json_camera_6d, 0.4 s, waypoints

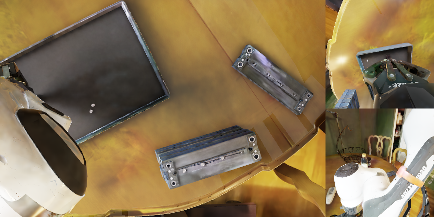R -229 -13 634, -15 -9 99, -28 -95 -13, 3. Camera 681, 15 9 -98
{"arm": {"position": [-0.229, -0.013, 0.634], "rotation": [-0.949, 0.295, -0.113, -0.281, -0.951, -0.127], "gripper": 0.003}}

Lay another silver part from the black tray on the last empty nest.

{"arm": {"position": [-0.139, 0.010, 0.586], "rotation": [-0.950, 0.291, -0.115, -0.277, -0.953, -0.126], "gripper": 0.000}}
